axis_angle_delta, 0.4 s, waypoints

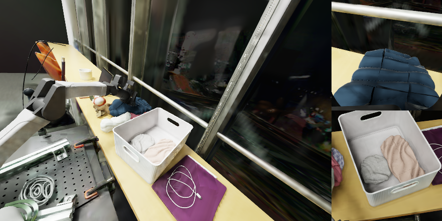R 599 317 141, 78 38 -49, 44 -90 0, 60. Camera 300 -398 566, 59 65 -49, 80 -56 21

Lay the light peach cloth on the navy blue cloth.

position: -0.3 -1.7 10.5; rotation: 0.43 -0.90 0.00 8.1; gripper: 6.0
